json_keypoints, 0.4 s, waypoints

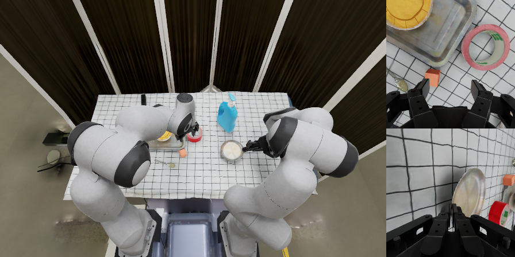R 392 -322 58, 2 67 -74, 1 74 67, 4. L 431 13 126, -3 0 -100, 50 -86 -1, 64. Camera -112 -34 1114, 52 1 -85, 2 -100 0
{"right": {"points": [389.5, -402.1, 146.9, 392.1, -330.9, 49.6, 392.4, -313.3, 65.5]}, "left": {"points": [434.5, 12.9, 245.6, 451.7, -23.7, 125.0, 409.4, 49.1, 126.3]}}

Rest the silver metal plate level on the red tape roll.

{"right": {"points": [429.6, -311.3, 183.1, 445.6, -237.2, 89.5, 448.6, -223.1, 103.4]}, "left": {"points": [380.7, 40.1, 210.4, 395.7, 0.7, 90.4, 364.5, 79.0, 90.4]}}
